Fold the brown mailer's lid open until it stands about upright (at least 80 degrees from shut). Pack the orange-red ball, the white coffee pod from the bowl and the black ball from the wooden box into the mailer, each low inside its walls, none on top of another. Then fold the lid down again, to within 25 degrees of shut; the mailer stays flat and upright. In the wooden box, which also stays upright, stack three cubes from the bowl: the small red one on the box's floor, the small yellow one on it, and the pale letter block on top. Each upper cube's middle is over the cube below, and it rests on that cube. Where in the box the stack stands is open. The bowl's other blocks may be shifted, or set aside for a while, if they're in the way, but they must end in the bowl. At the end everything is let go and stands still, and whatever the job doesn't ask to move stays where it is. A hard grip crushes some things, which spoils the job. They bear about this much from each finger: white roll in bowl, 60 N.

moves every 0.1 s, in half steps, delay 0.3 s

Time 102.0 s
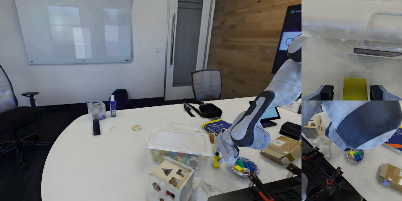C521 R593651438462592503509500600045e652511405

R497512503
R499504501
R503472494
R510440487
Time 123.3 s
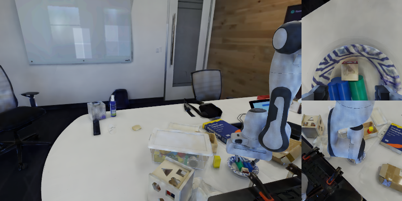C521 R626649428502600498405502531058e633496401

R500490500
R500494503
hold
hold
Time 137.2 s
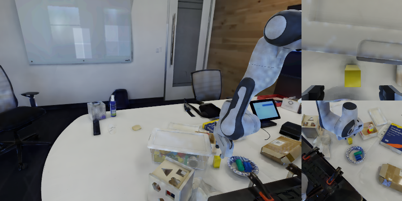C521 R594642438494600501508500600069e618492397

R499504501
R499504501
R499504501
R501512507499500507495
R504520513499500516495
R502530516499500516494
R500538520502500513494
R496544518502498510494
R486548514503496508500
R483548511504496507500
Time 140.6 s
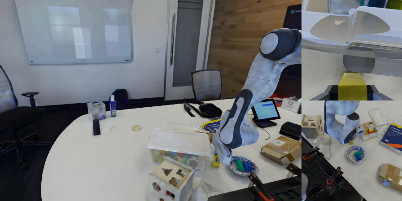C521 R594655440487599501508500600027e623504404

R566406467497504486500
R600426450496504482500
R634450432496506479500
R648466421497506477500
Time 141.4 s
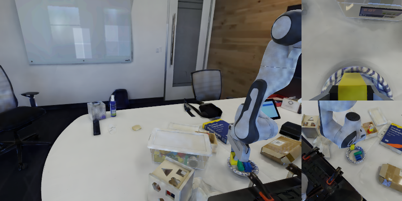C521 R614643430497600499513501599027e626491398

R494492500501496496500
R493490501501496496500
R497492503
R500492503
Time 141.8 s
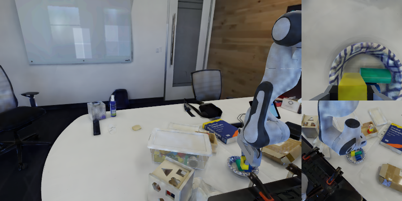C521 R622644425500600498514502599027e627491398

R501492504
R501492504
R500492503
R499492504
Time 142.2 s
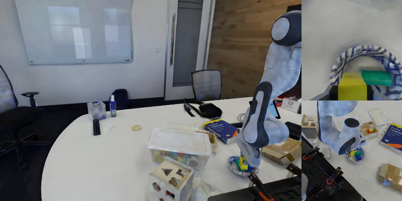C521 R621644425500600499513501599027e626491398

R497492503
R500492503
R500494500
hold
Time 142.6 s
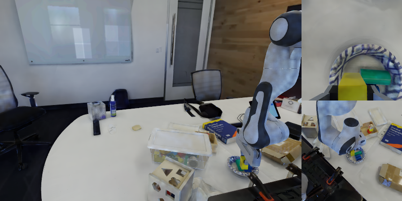C521 R621644425501600499512501599027e625490397

R501498496
R501500496
R501500496
hold
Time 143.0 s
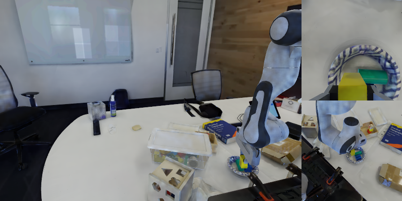C521 R621643426501600500513500599027e625490397

hold
hold
hold
hold
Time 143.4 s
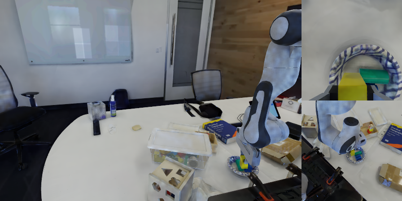C521 R621643425502600499513501599027e625490397

R506522500504500513500
R514542500507500524500
R514556500507500527500
R516564498506500525500
R507566504507498518500
R494562511507498513500
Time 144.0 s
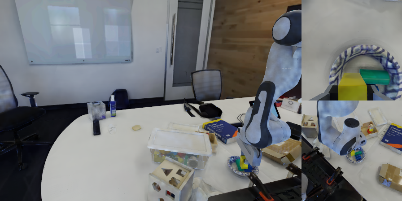C521 R621643425499600500513501599027e627490398

R486548514506496508500
R483536514506496506500
R487526516506496506517
R490522516506496506517
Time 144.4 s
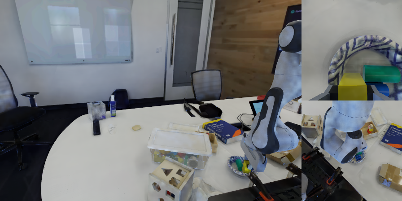C521 R625649423491600501515501599027e638497402

R492520514504496504511
R492520511504496504500
R494520509504498504500
R499516504
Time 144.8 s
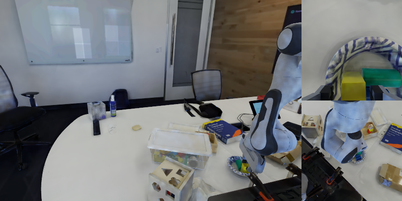C521 R624651424490599501514501599045e638499403

R501510501
R503504503
R501476499
R500450494
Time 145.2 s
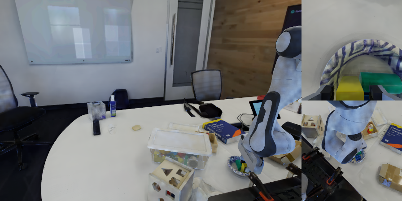C521 R623653425488599502513499599043e639501404

R499422499499500499534
R500398500499500499534
R502366510497500497520
R503342517496498496500
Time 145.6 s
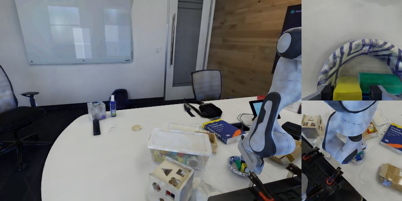C521 R623653426487599503513498599051e641501403

R504344518496498496500
R507356513494498494500
R511400494496498493500
R510440479494498494500
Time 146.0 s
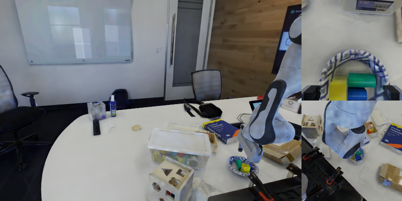C521 R621642430486599505514497599078e643491398

R507472467494498494500
R503486466493498496500
R503490469493498496500
R503488475494498494500
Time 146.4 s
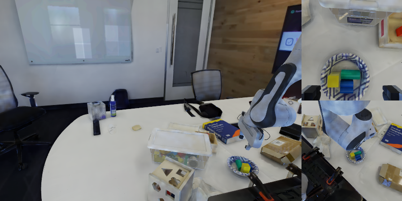C521 R622625436486599506514496599078e647478387

R504486482496498496500
R504486487
R503490494
R500494497
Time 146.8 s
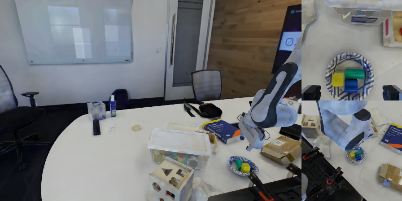C521 R622625433487599503513498599078e647477386

hold
hold
R499504501
R497504503
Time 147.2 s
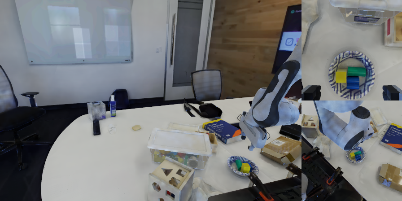C521 R622623432488599503512499599078e646475384

R499504501
R499504501
R499504501
R499504501
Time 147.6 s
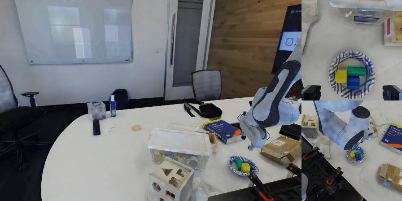C521 R622623432488599503513499599078e646475384

R499504501
R499504501
R499504501
R499504501
R499504501
R499504504
R499504504
R499502504
R499502504
R499500504
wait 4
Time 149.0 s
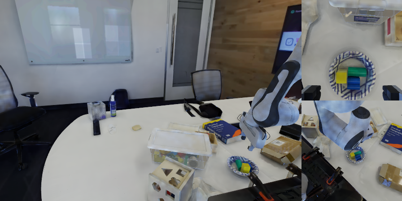C521 R622624432488599502513499599078e646475385

hold
hold
hold
hold
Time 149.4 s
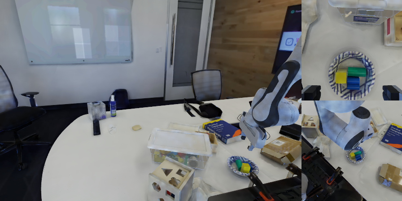C521 R622624432488599502513499599078e646476385

hold
hold
hold
hold
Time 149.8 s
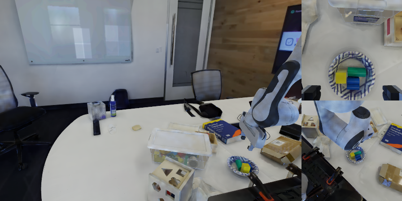C521 R622624432488599502513499599078e646476385

hold
hold
hold
hold
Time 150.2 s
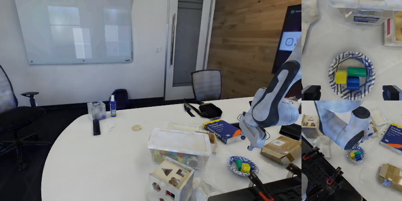C521 R622624432488599502513499599078e646476385

done
